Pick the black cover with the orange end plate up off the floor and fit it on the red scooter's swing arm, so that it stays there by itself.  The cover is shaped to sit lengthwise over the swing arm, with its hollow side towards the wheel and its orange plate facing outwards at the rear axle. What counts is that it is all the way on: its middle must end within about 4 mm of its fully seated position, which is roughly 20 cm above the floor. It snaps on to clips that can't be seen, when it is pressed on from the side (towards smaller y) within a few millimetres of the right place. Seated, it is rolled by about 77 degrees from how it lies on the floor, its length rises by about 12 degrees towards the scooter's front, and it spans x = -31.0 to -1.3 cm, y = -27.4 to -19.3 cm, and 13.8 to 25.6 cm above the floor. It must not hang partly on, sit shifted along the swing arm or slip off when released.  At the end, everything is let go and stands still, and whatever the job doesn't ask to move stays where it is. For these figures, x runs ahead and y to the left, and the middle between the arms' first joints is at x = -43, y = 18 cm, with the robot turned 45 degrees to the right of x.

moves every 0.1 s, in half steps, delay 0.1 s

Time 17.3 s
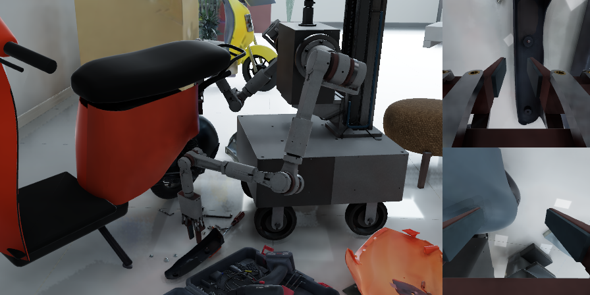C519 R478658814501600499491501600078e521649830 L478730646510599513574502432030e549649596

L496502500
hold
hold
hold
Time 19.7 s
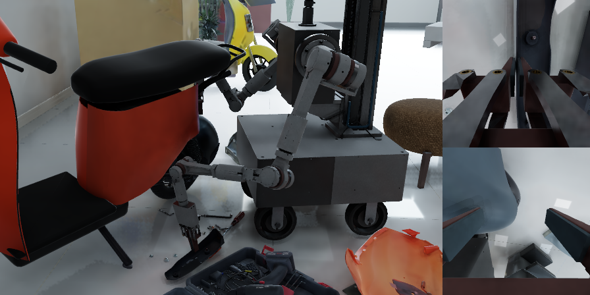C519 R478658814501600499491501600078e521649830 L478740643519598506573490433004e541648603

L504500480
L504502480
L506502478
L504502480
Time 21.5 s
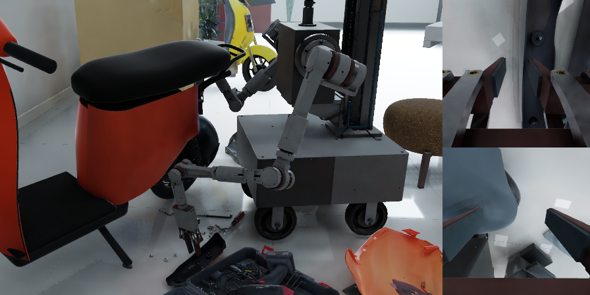C519 R478658814501600499491501600078e521649830 L477740639520598506574489433030e542647601

L491506505
L491506507
L495504506
L495504506
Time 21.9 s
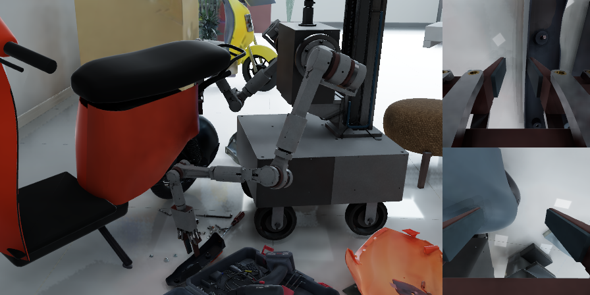C519 R478658814501600499491501600078e521649830 L476742640520598506574489433030e540647602

L496504504
L494504503
L496504504
L496504504
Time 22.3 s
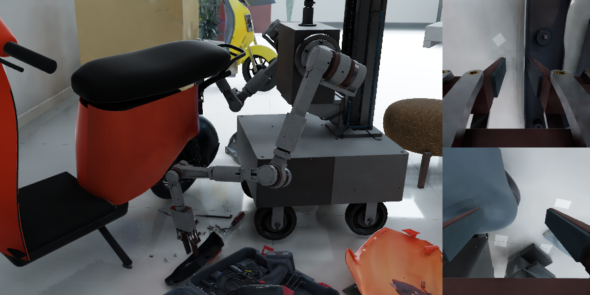C519 R478658814501600499491501600078e521649830 L475743640520598506574489433030e539646603

L496504504
L498502504
L498502502
L498502502
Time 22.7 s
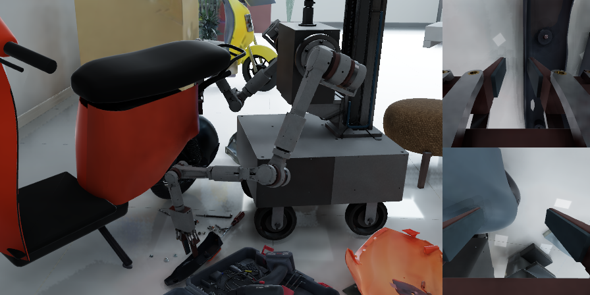C519 R478658814501600499491501600078e521649830 L474743641520598506574489433030e539646604

L498502502
L496502504
L496502504
L496502504
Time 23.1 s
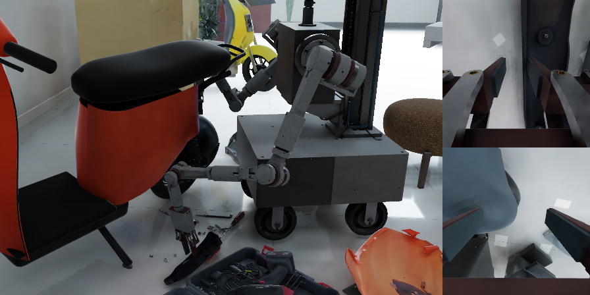C519 R478658814501600499491501600078e521649830 L474744641520598506574489433030e538646605

L498504502
L498504502
L498502504
L496502504
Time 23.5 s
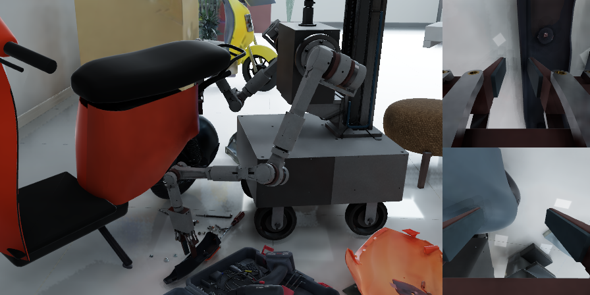C519 R478658814501600499491501600078e521649830 L473744642520598506574489433030e537646606

hold
hold
hold
hold
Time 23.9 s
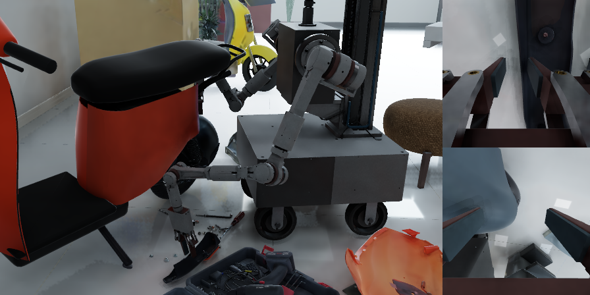C519 R478658814501600499491501600078e521649830 L473745642520598506574489433030e537646606

L496504502504494502500
L494508503507490507500
L492508503505494509500
L496512504505498507500
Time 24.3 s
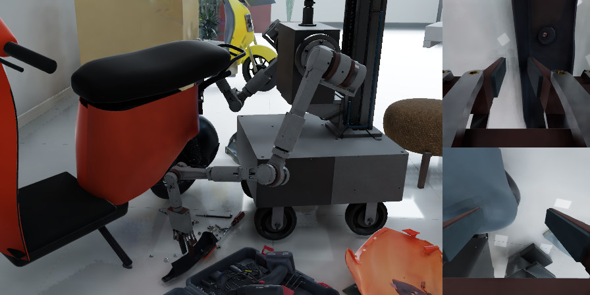C519 R478658814501600499491501600078e521649830 L471745644516598510576494435030e539647605

L495508506505500507500
L496506504505500507500
L500504502506500505500
L500502500504500504500
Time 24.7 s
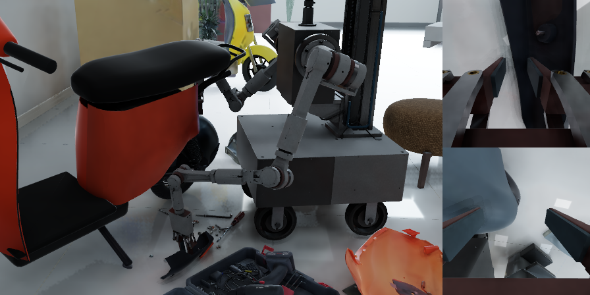C519 R478658814501600499491501600078e521649830 L470747645511598514577501436030e542648604

L500498500
L500494500504500504500
L498490500
L500490500502500502500
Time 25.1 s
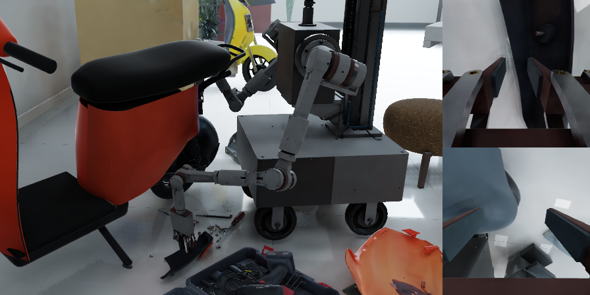C519 R478658814501600499491501600078e521649830 L469746645508598516576505436030e544649602

L496482502504500504500
L496478502
L496476502502498502500
L494474503502500502500
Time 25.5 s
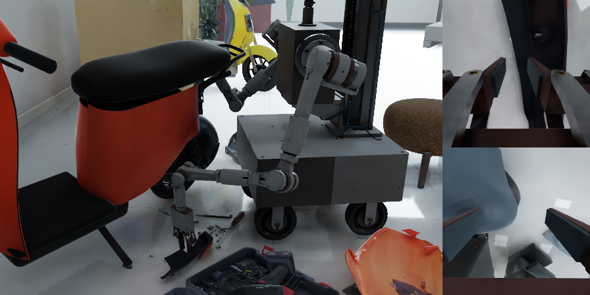C519 R478658814501600499491501600078e521649830 L469742646505598518576508436030e546649600

L494472501502500502500
L496482500
L498494500
hold
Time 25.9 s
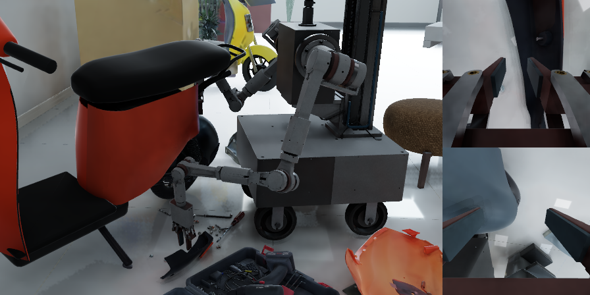C519 R478658814501600499491501600078e521649830 L468738646504598519576509436030e546649599

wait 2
L500490498
L500476496500498502500
L498472496
L498480498
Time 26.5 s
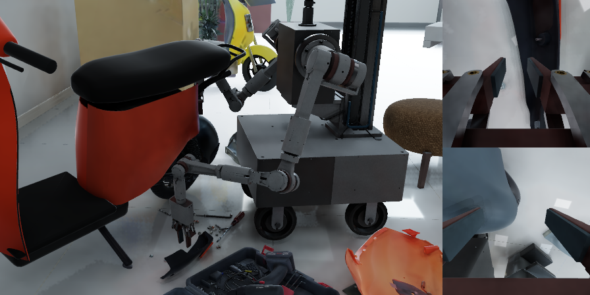C519 R478658814501600499491501600078e521649830 L468734646504598519577510437030e546648598

L497482494498498500500
L495478489498496500500
L495476487498496502500
L493474485
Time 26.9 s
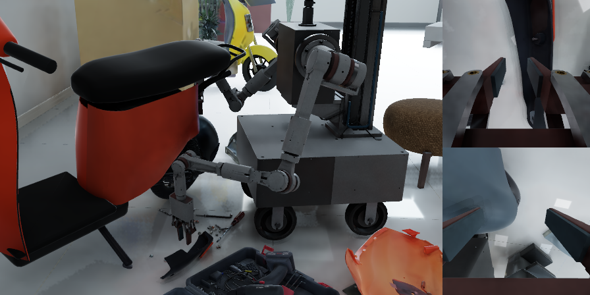C519 R478658814501600499491501600078e521649830 L468730644503598518578509438030e547648596

L495474487498496500500
L495482489
L493488485500498502500
L492490477500496502500
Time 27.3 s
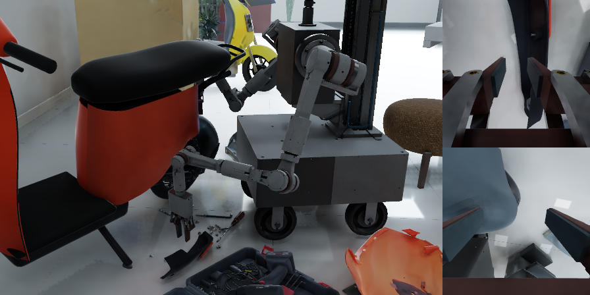C519 R478658814501600499491501600078e521649830 L467726641502598517580508440030e546647595

L492490475
L492490475498496502500
L493490473
L493490473498498500500
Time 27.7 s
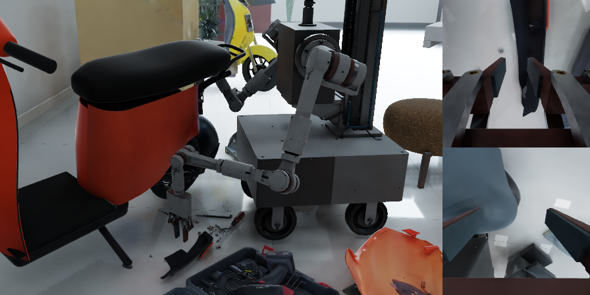C519 R478658814501600499491501600078e521649830 L465724637501599517581509442030e547646592

L494492477
L492494481498496502500
L494498479
L494500479
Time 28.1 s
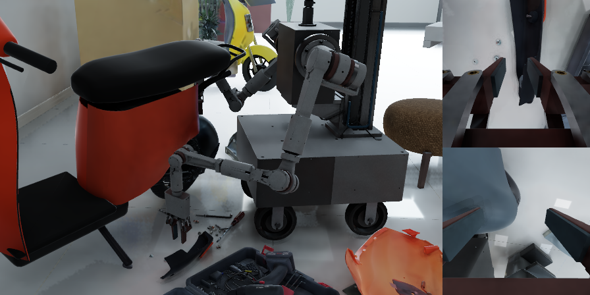C519 R478658814501600499491501600078e521649830 L464722632500599515582508444030e546645590

L494500481500498500500
L496500483
L495500485498498500500
L495500487
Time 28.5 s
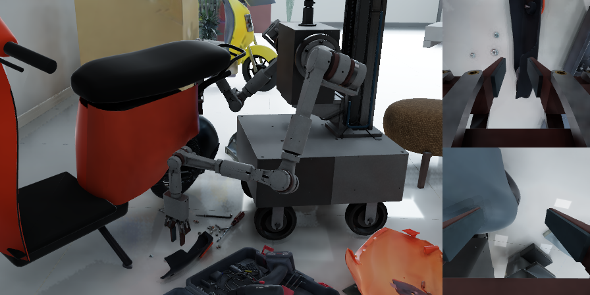C519 R478658814501600499491501600078e521649830 L463723628500599515583508445030e547644589

L495500489
L495500489500498500500
L495500489
L497500492
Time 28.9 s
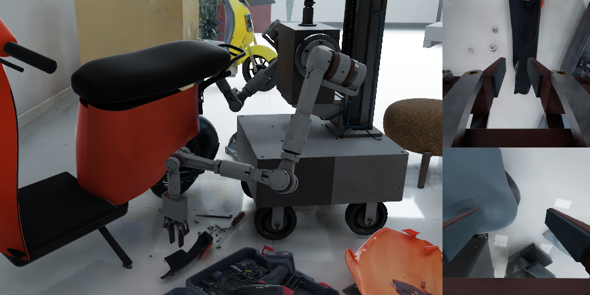C519 R478658814501600499491501600078e521649830 L462723626500599514584508446030e546644588

L499500494
L499498494
L497500494500498502500
L497502494
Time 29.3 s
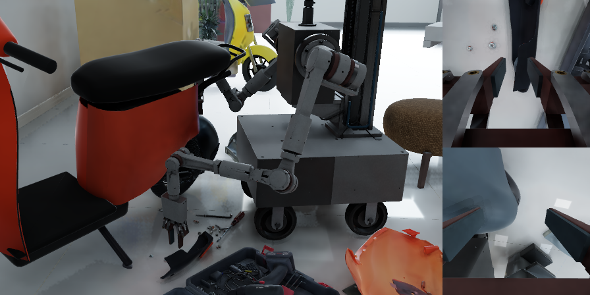C519 R478658814501600499491501600078e521649830 L461722624500599514584508446030e546643588

L498502496
L498502496
L498502496
L498500496
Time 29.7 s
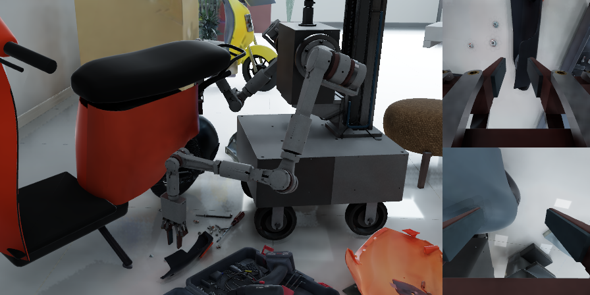C519 R478658814501600499491501600078e521649830 L461723623499599514584509446030e546643587

L498500496
L496502496498498500500
L496502496
L498502496
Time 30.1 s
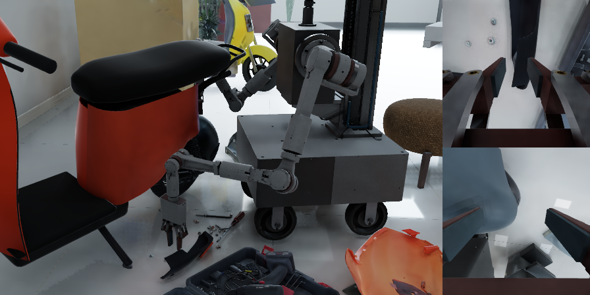C519 R478658814501600499491501600078e521649830 L461723622499599513584508447030e546643587

hold
L498500496
hold
hold
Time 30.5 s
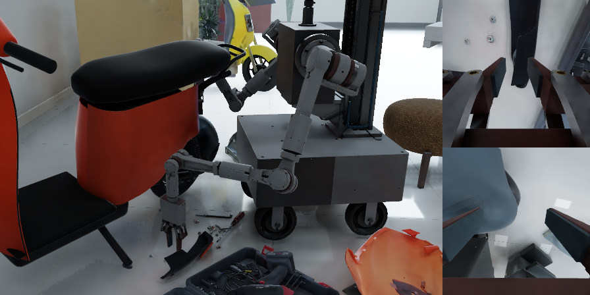C519 R478658814501600499491501600078e521649830 L460723621499599513585508447030e546643587

hold
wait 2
L501512494496510500469
L501522488494518499469
L503526490496512500481
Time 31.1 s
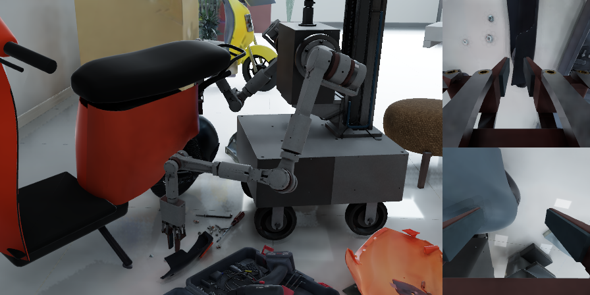C519 R478658814501600499491501600078e521649830 L460725621500599512582507443010e545643587

L502526496
L504520498
L502518498
L500520500
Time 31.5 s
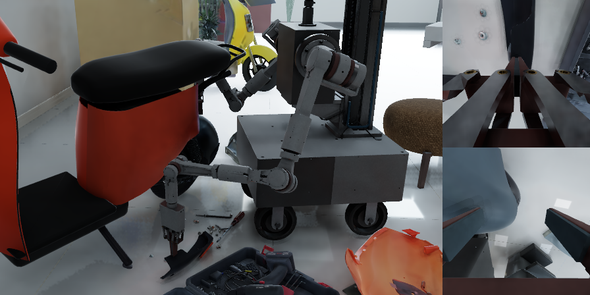C519 R478658814501600499491501600078e521649830 L460729619500599510580507440000e545642587

L493514505
L487508511
L481506512
L481506514
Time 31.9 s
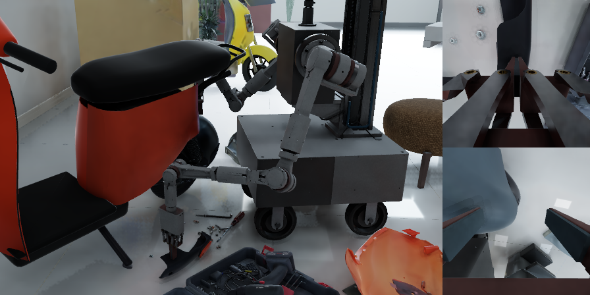C519 R478658814501600499491501600078e521649830 L459732620500599510580506441000e544643589

L481506514
L481506514
L483510512
L485514513
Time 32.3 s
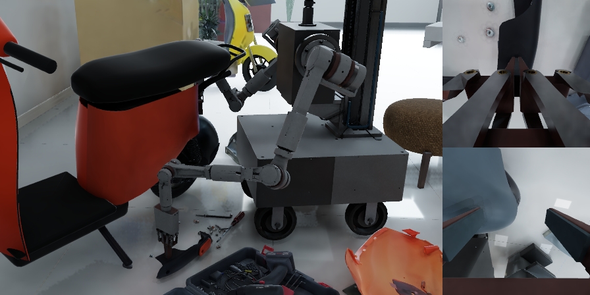C519 R478658814501600499491501600078e521649830 L454733622499599510580507441000e539642593

L487516511
L487518511
L489520509
L493526505
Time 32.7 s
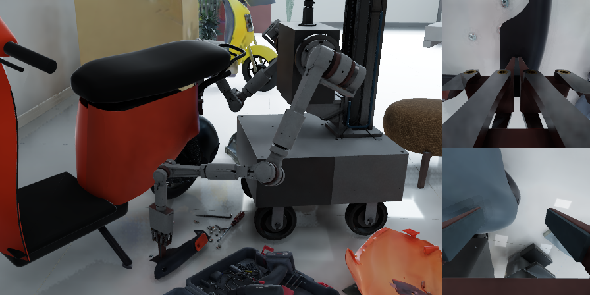C519 R478658814501600499491501600078e521649830 L448735626497599511580509441000e536641597

L499528506
L497522506
L489508509
L500500500500500500500
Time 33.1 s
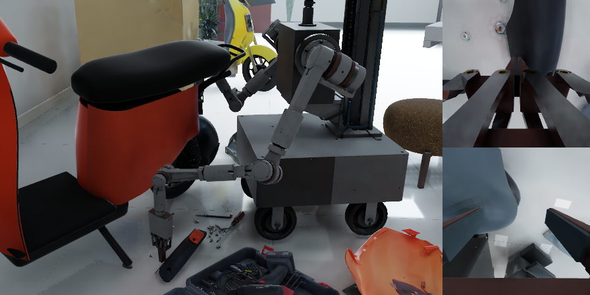C519 R478658814501600499491501600078e521649830 L448740626499599510580507441000e534641599

L500500500
L500504502
hold
hold
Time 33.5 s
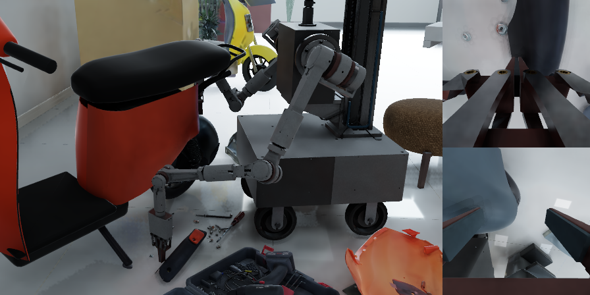C519 R478658814501600499491501600078e521649830 L448740626498599511580508441000e534641600

hold
L498492502
L493484505
L495478506500500500539
L499474506500500500539
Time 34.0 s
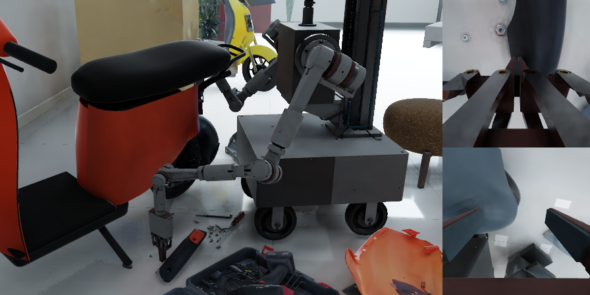C519 R478658814501600499491501600078e521649830 L449739627499599510580507441003e534641599

L499470506500502500532
L499472506500502500512
L500482502
L504482502500500500540
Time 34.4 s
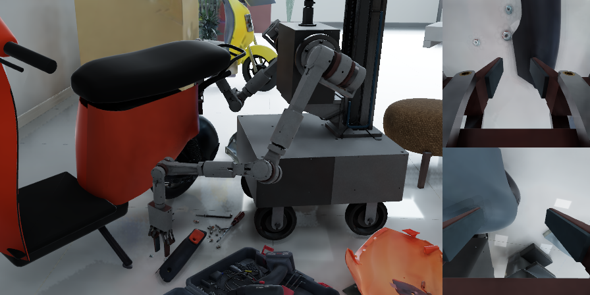C519 R478658814501600499491501600078e521649830 L449733628499599510580507440038e534640599

L508478503500500500540
L508474505500500500529
L510474503500500500510
L508472503
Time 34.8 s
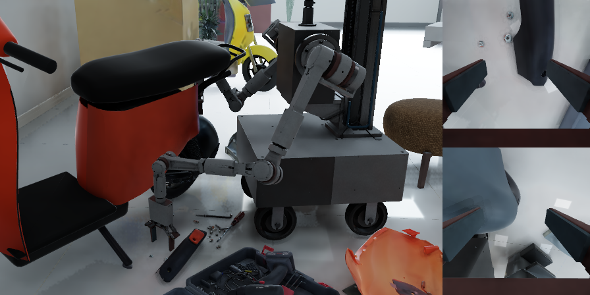C519 R478658814501600499491501600078e521649830 L449728629499599510580507440077e535640597

L508478503
L502488502
hold
hold
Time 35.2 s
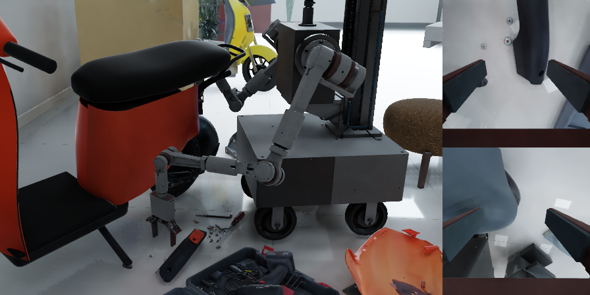C519 R478658814501600499491501600078e521649830 L451724629499599510580507440077e536640595

hold
L504502502502500498500e500500496
L513508507506502497500e501496490
L525514510513504493500e504492480
L537518514519506490500e502488474
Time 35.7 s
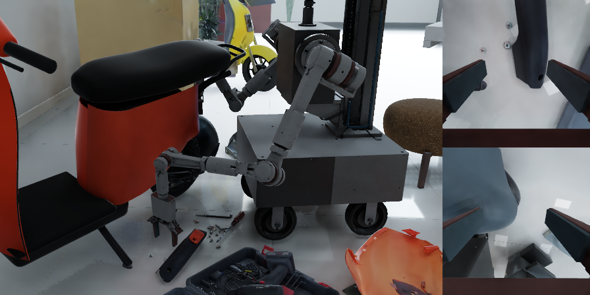C519 R478658814501600499491501600078e521649830 L453726631501599514579508440077e536639594

L543520516523506488500e503484468
L545516516525504486500e503480464
L547510515527500487500e504478460
L541504514529498489500e506476456
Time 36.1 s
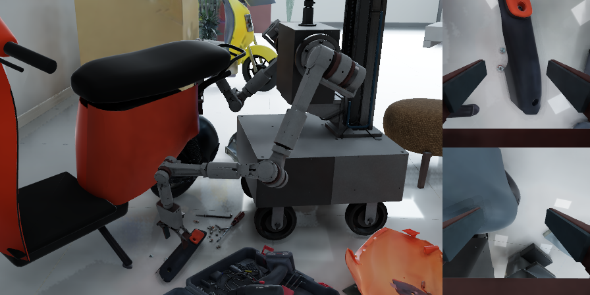C519 R478658814501600499491501600078e521649830 L463729636511594533578512439077e537636587

L535498507531496491500e506476458
L526492502529492493500e508476461
L518488500525488492500e508476463
L510486497523488494500e507478469
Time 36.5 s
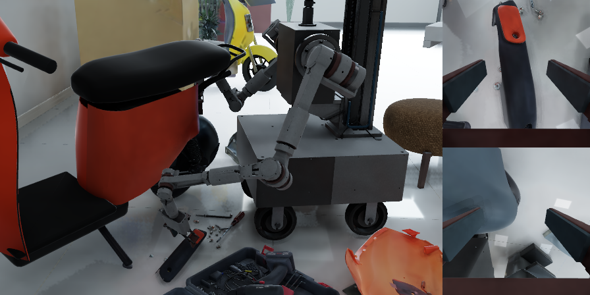C519 R478658814501600499491501600078e521649830 L469728639515583554582520446077e538632579

L503486492518490498500e507482473
L499488494512492499500e506486478
L498494496506494501500e505492486
L500498496e503496492
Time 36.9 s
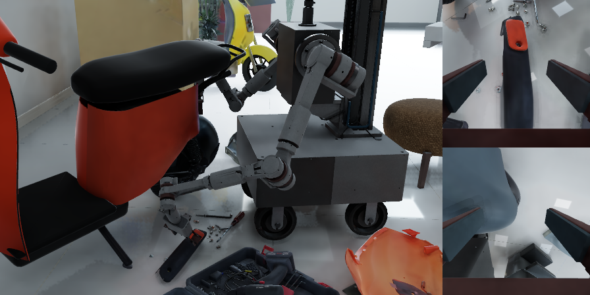C519 R478658814501600499491501600078e521649830 L470725639512576564585525454077e539628574

hold
hold
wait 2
L499510506
L499522510
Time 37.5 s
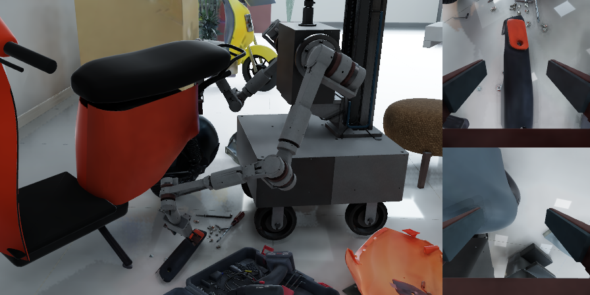C519 R478658814501600499491501600078e521649830 L469725638511575565586525455077e539628573

L499522508
L499522512
L499524512
L501524512
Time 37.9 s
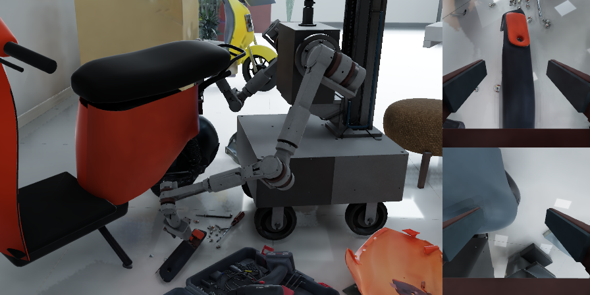C519 R478658814501600499491501600078e521649830 L469729639511576565586526455077e538629576

L501514508
L499514508
L499518508
L499516508
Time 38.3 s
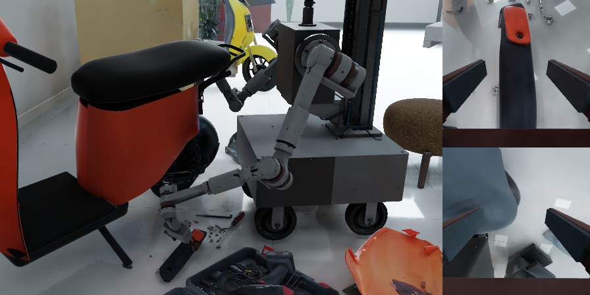C519 R478658814501600499491501600078e521649830 L469733641511575565586525455077e537631579

L497514508
L499514508
L500508504
L500508504
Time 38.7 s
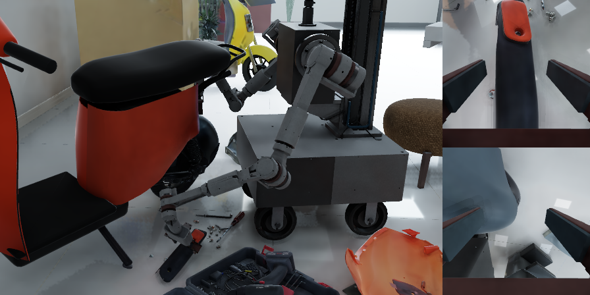C519 R478658814501600499491501600078e521649830 L470737643512575565586525455077e536632582

L500510504
L499510506
L500510504
L500508504
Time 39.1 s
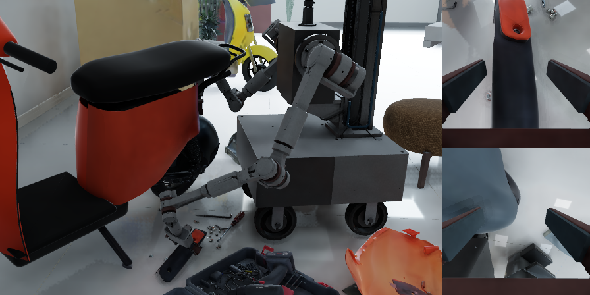C519 R478658814501600499491501600078e521649830 L470739644512575565586525455077e536633583

L498506504
L500506502
L500504502
L500504502
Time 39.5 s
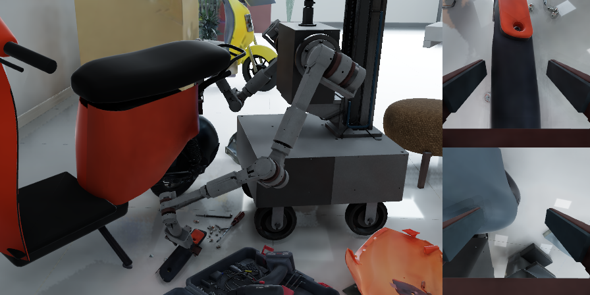C519 R478658814501600499491501600078e521649830 L470740644512575565586525455077e535633584

L500506502
L500506502
L498504502
L498504502
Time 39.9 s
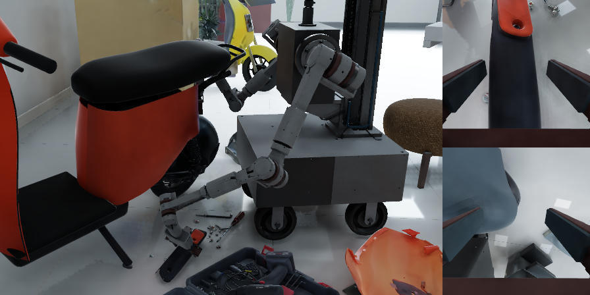C519 R478658814501600499491501600078e521649830 L470741645512575565586525455077e535634585

L500504502
L500504502
L500504502
hold
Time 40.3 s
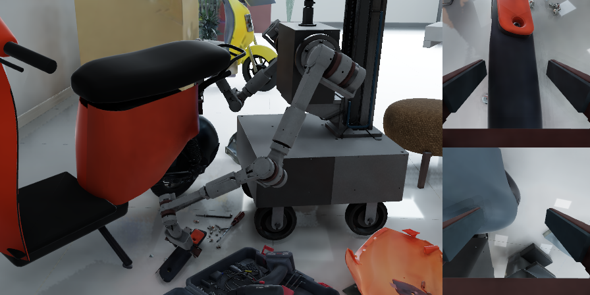C519 R478658814501600499491501600078e521649830 L470742645512575565586525455077e534634586

L500504502
L500504502
L500504504
L500504502
